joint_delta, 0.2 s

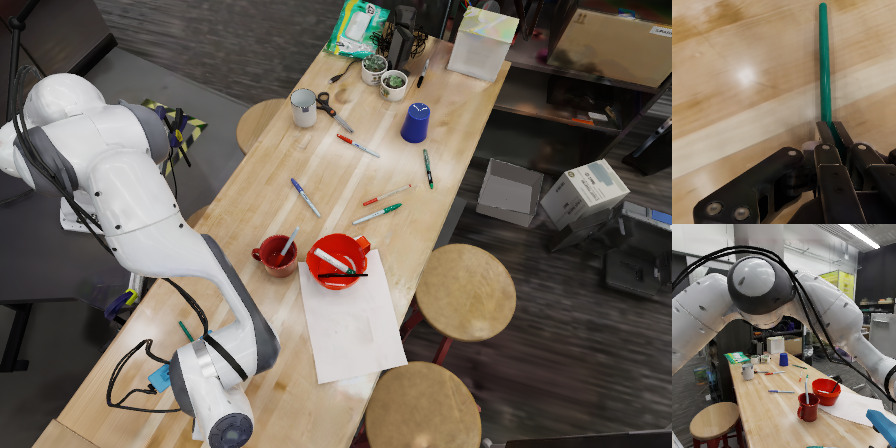R joints -36 46 -27 -90 15 95 -14, 272 -450 15, -36 48 -80, 81 58 -2, 7. Camera 548 -640 1023, 4 45 -89, 100 -8 1

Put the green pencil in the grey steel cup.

R503485500477503522490493
